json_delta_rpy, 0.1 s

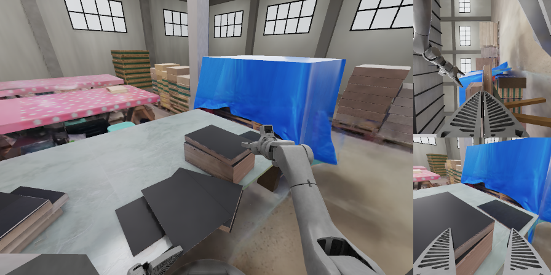R 520 -244 227, 90 -3 -43, -2 -100 3, 119. L 89 110 46, 65 -76 1, 0 0 -100, 2. Base. Camera -236 25 665, 88 -2 -47, -1 -100 1

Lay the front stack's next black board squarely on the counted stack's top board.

{"left": {"position": {"x": 1.3, "y": 0.2, "z": 6.0}, "rotation": {"roll": 0.1, "pitch": 0.2, "yaw": 0.1}, "grip": 0.00}}
